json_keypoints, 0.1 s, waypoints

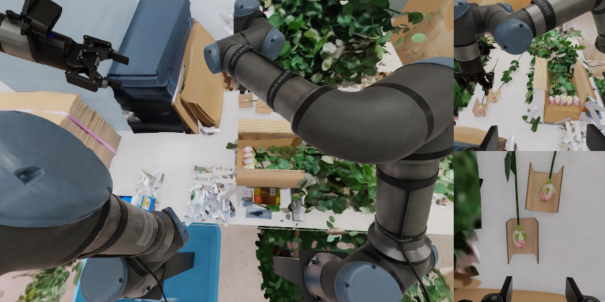R 695 -20 145, 0 0 -100, -100 -2 0, 58. L 460 288 418, 7 -86 -50, -100 -9 1, 88. Camera 69 2 761, 46 4 -89, 5 -100 -3
{"right": {"points": [695.4, -19.3, 265.3, 734.1, -18.8, 145.2, 656.5, -20.2, 145.3]}, "left": {"points": [451.1, 391.8, 478.2, 406.2, 283.4, 418.8, 513.4, 293.1, 417.6]}}

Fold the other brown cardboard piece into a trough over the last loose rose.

{"right": {"points": [694.5, -18.7, 271.1, 733.8, -17.8, 151.2, 656.1, -19.8, 151.0]}, "left": {"points": [450.9, 391.6, 479.2, 406.6, 283.4, 419.5, 512.9, 293.2, 418.1]}}
